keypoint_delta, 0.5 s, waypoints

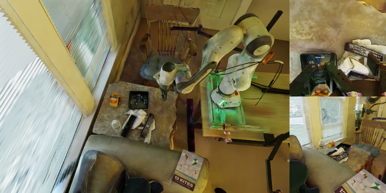R 131 1171 615, 0 100 -1, -4 -1 -100, 58. Camera 1494, 0 89 46, 100 0 0

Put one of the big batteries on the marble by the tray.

R399677580502500504499500495
